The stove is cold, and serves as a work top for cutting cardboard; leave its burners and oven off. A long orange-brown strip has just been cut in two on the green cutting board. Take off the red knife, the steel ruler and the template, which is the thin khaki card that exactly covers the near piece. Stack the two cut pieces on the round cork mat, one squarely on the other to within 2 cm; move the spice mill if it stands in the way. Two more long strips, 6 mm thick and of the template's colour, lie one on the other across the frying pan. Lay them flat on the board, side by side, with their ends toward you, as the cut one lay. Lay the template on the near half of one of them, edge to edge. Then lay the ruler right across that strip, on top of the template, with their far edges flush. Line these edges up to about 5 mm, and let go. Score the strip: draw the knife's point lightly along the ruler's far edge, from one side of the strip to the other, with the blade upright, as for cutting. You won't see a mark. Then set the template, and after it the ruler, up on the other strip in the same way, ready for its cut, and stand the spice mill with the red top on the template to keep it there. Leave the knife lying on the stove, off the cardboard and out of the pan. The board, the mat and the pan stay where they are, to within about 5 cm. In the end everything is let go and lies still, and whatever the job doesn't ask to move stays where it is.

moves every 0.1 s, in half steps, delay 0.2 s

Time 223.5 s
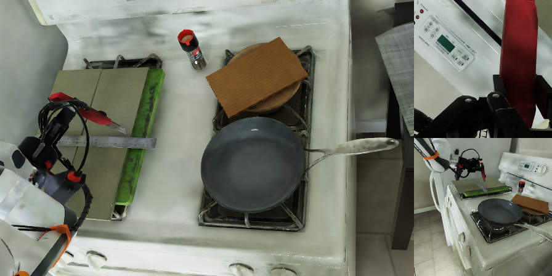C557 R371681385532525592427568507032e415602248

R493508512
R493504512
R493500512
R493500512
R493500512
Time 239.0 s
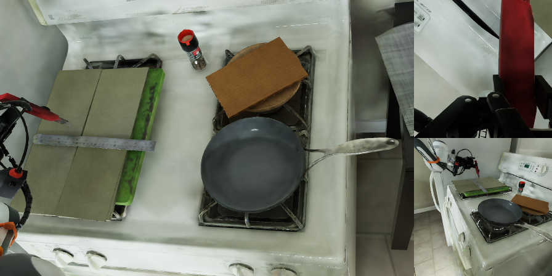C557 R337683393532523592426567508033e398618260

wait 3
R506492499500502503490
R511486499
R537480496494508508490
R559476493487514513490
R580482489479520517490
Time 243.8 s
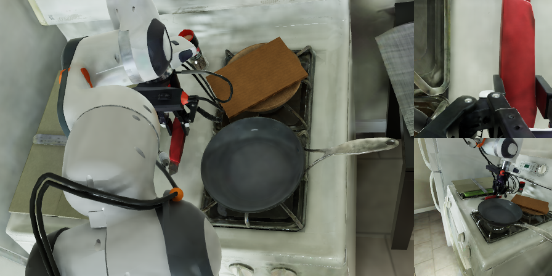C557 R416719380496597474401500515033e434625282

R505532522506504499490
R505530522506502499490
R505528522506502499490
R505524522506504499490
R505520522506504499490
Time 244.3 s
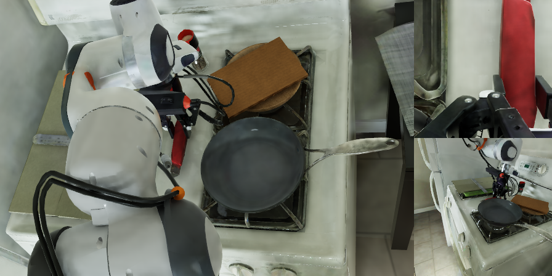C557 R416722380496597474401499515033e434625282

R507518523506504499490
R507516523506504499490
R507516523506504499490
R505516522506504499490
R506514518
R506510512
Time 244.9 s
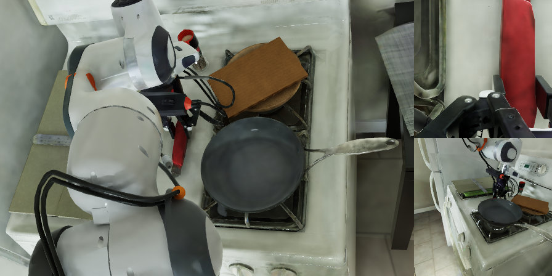C557 R416724381495597476401499515033e434626283

R504504508
R502500507
R501500506
R499500504
hold
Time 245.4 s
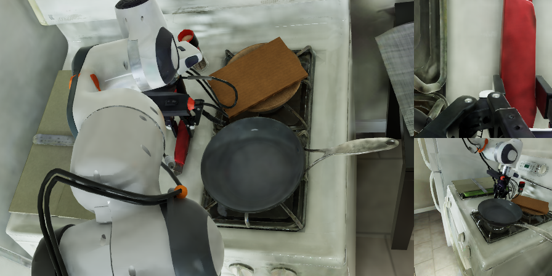C557 R417725383495597477401499516032e434627283

hold
hold
hold
hold
hold
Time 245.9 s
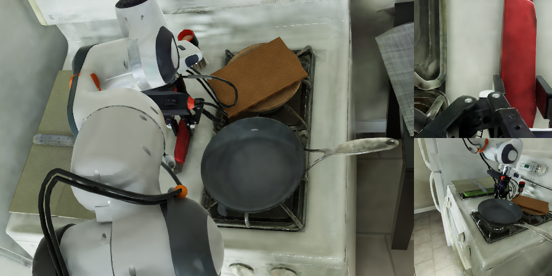C557 R417725383495597477401499516032e434627284

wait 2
R500486497
R500474497
R501444496
R501416493
R498392486
R496378479
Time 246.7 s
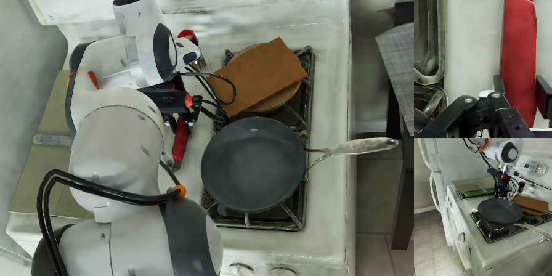C557 R416719385495597478401499516032e434626282

R483392456
R472412435
R474442433
R467464416
R464478403
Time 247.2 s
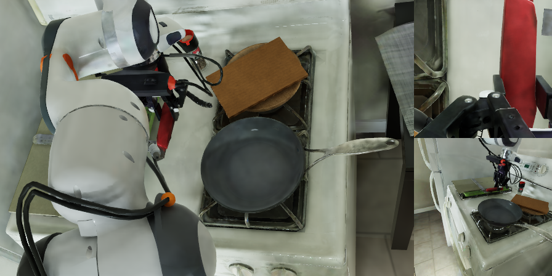C557 R413704381495598479401499516032e433620278

R460484392
R468488411
R467490410
R465494406
R458498398
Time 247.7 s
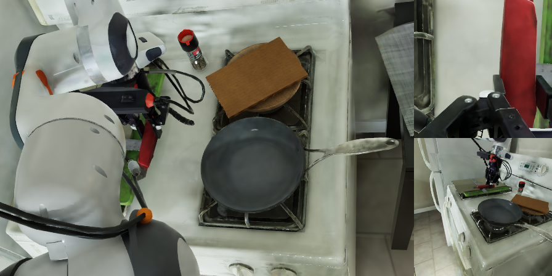C557 R405701369495597476401499516032e431612269

R469498414
R467498410504502498490
R466498407
R460500399
R469500414
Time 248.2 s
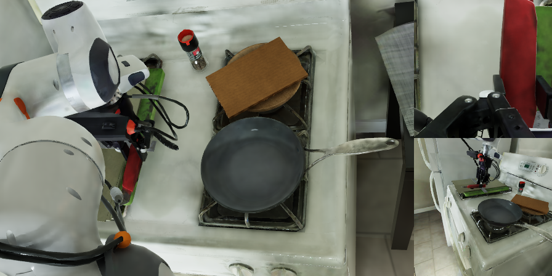C557 R397701355495597475402499517032e430605259

R468500411
R468500408502500497490
R461502401
R470502418
R469502414505500497490
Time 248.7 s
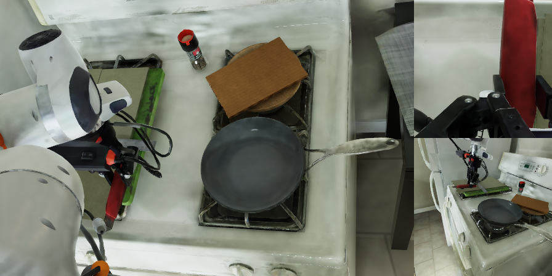C557 R388702342495597474402500518032e429600250

R468504411505502497490
R463504402505502497490
R473504418505500497490
R473508415505500497490
R473510415
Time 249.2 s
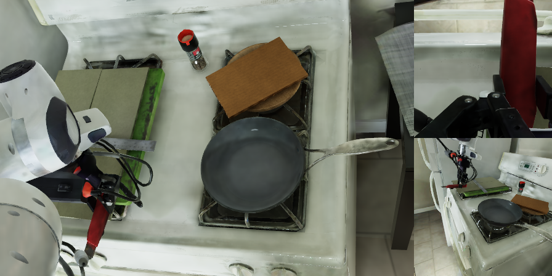C557 R381702330496597475402501518032e428598243

R473514415
R484512434
R491522447507500498490
R498532458
R500538462
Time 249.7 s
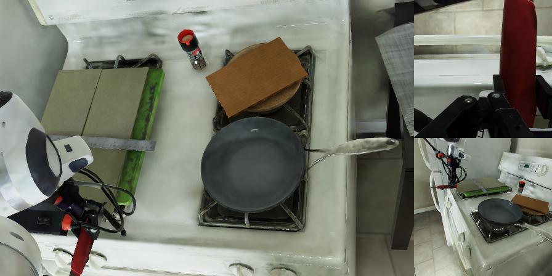C557 R375703319496597475402501519032e428596236

R500532467
R503528474
R505524478
R506524482
R505526484
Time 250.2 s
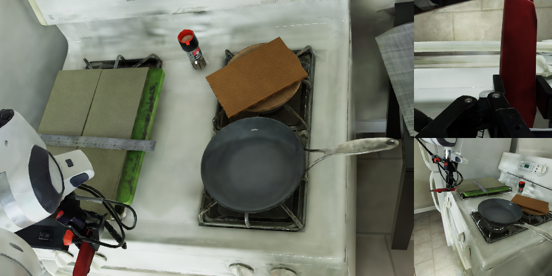C557 R374709316496597476402501519032e428595235

R504526485
R504526485
R503526487
R501522486
R501518486
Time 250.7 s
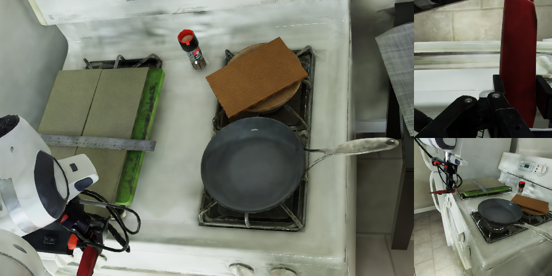C557 R374711316496597476402501520032e428596235

R501512486
R503510487
R501510488
R503508490
R506504492
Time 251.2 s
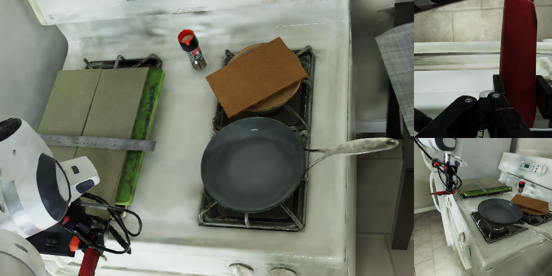C557 R374713315496597476402501519032e428596236

R508500496
R508496499
R507494501
R504496501
R503498500
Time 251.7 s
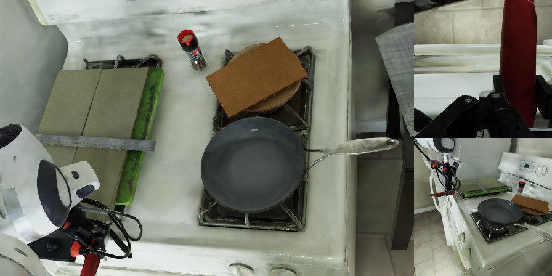C557 R374714314497597477402501519032e428595235

hold
hold
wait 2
R502500504
R501500506498500499490
R503502510
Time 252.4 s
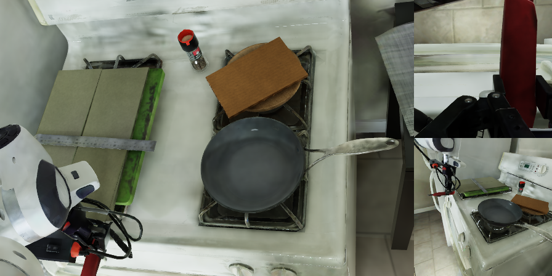C557 R375713314497597478402501519032e428595234

R503500512497502498490
R503500515
R505500517
R503502515
R504502514
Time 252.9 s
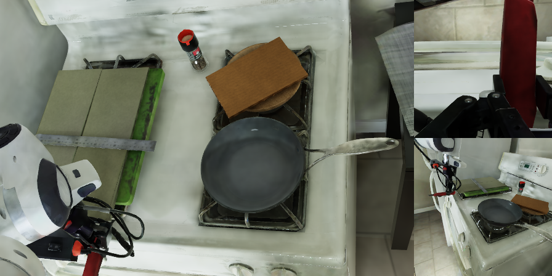C557 R376713315498598478402502519032e428595234

R504502514
R504500514
R504500514
R506500512
R504500511
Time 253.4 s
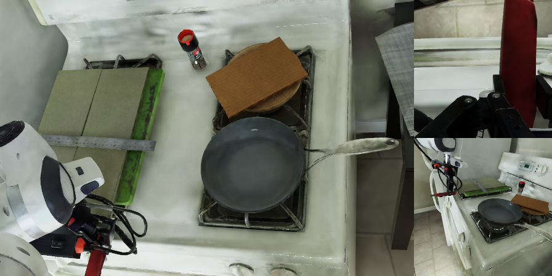C557 R377713316498598478402502520032e428595235

R504500511
R503500510
R501500508
R499500507
R499500507
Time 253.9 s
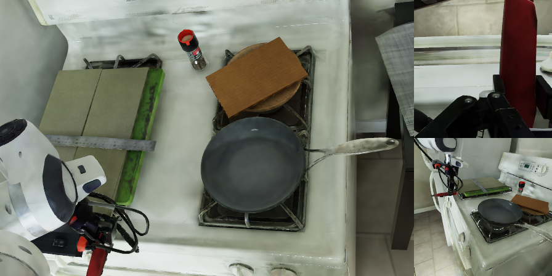C557 R378713317498598478402503521032e428596235

R499500507
R499500504
hold
hold
hold
hold
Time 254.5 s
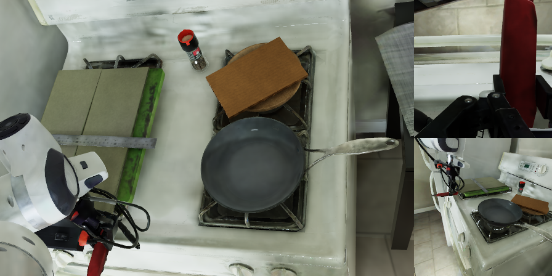C557 R378714318498597476402503520032e428596237

hold
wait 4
R502494494
R500488490
R500462487
R500438484501500498490
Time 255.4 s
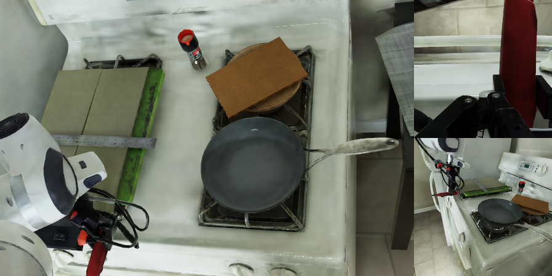C557 R378714318498597476402503519032e428596237

R499416502508502493490
R500406520515504491490
R500418548524510483490
R502436568530514478490
R498462557526514480490
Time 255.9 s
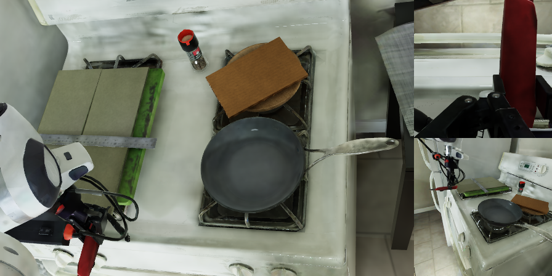C557 R379699322504599483402507519032e429595232

R495472565529516480490
R492476575532516479490
R488484570529514482490
R484484579531514484490
R483482589533514480490
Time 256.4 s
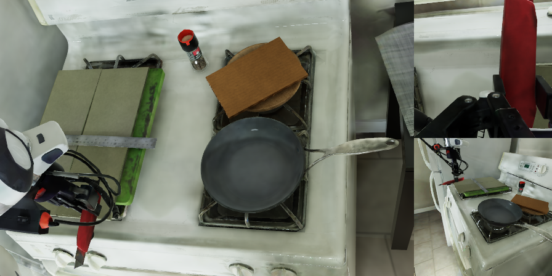C557 R381692332517599499405517527032e428595232

R481486579530512485490
R477484584532512485490
R478482589534514483490
R478486577530512485490
R475486580531512486490
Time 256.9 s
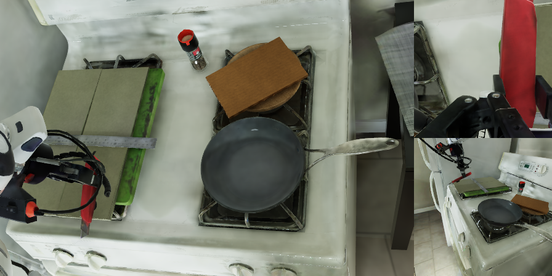C557 R383687347533593518411525538032e426596238

R479482585534512483490
R480484571527512485490
R480482574528512484490
R482478580530514481490
R483482570527512485490
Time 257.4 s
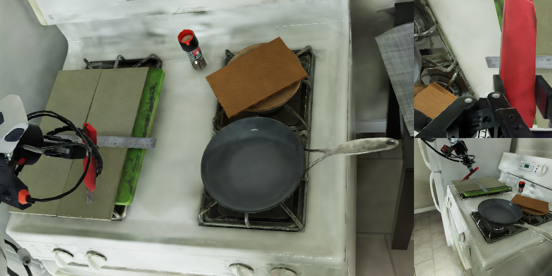C557 R383682361546583533417527548032e422599245

R482484575531510484490
R482484580532508482490
R483488563526506487490
R482496552524496489490
R483498548526486487490
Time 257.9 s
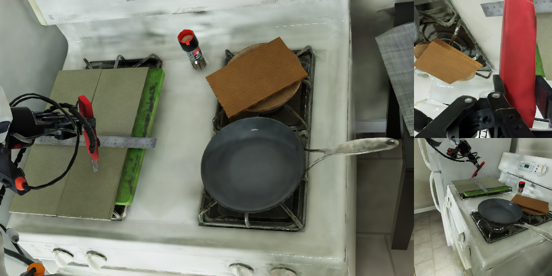C557 R383677373557569544422528556032e419602251

R486500537527472485490
R482508529527462488490
R484514518524454489490
R488514506524450489490
R491510498521450489490
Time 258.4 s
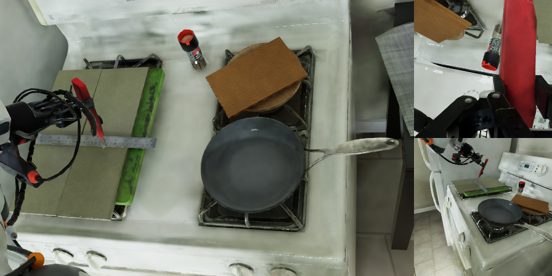C557 R382675382557553563418530549032e418603252

R493510492521448489490
R495512491521448489490
R496514489519448489490
R496522486516452490490
R494526485513454493490
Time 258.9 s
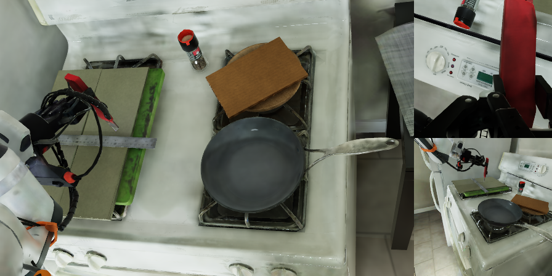C557 R381674387539533586410534528032e422600248

R492532481507466498490
R492538478502476501490
R490538477498484503490
R486536479496488505490
R488536480493490505490
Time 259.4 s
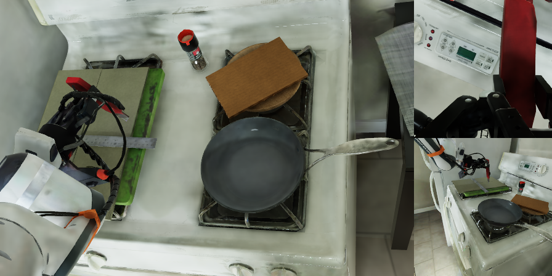C557 R382676387525522594409539515032e424599246

R489538481493492505490
R490536484492492507490
R491532485492494507490
R490530487492494507490
R490528487492494507490
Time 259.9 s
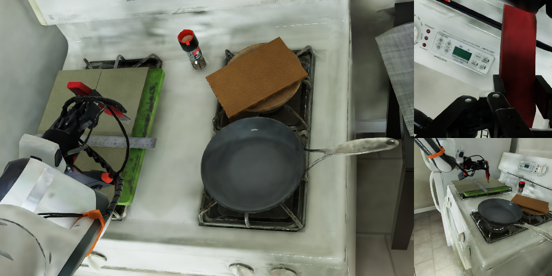C557 R382678387524522595409539514032e424599246

R490528487492494507490
R490528487492494507490
R493524489493494505490
R496516492496496505490
R498506496
hold
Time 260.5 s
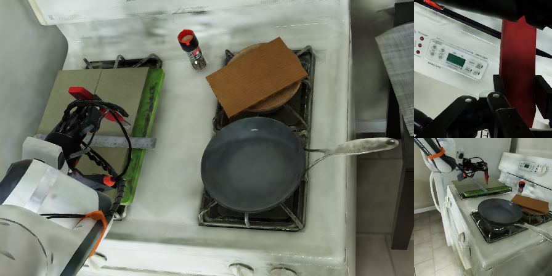C557 R381682385521525594408537510032e424599246

R497496498
R497496498
R498496499
R500496500
R500496500
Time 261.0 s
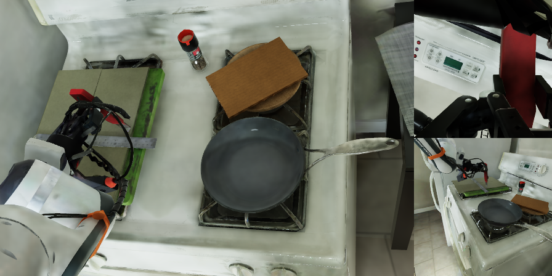C557 R380682385520526594407537510032e424599246

R500496500
hold
hold
hold
hold
hold
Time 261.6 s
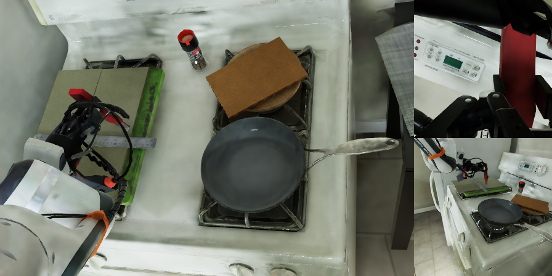C557 R380682385520526595407537510032e424599246

R501500498
R501502498
R501504498
R501508496
R501510496
R501512496
R500512497
R501512498501502498490
R500512500
R499512502
R500512503
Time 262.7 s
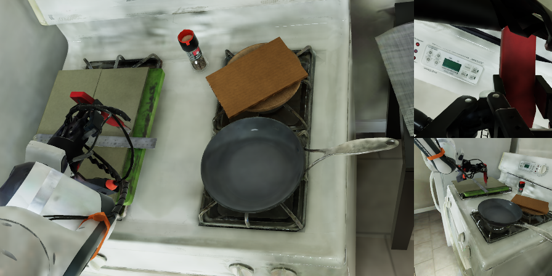C557 R380683384520526594407537509032e424599246

R500512503
R499512504
R499512504
R499510504
R499510504
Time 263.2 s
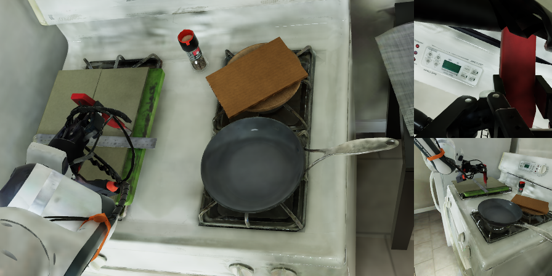C557 R381684384520526594408537509032e424599246

R499508504
R499508504
R498508506
R498504506
R498504503
